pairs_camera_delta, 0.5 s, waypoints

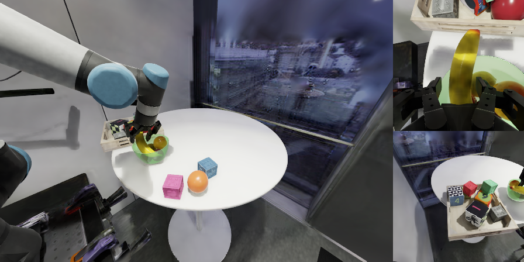R -236 32 564, -41 70 58, 76 -9 65, 52. Camera 403, -1 -88 -48

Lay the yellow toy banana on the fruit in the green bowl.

position x=+23 y=-78 z=-54 rotation rx=+0.1 ry=+0.2 rz=-0.3 grip=+33
